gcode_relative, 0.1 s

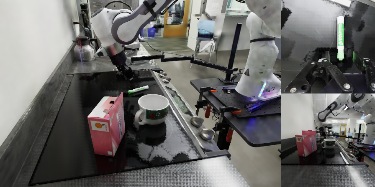R 611 -135 77, -36 -13 -93, -36 93 1, 53. Camera 695 680 446, -15 -86 -48, -98 18 0

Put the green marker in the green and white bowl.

G91 G1 X0.0 Y0.0 Z0.0 A0.0 B0.0 C0.0 S53.2
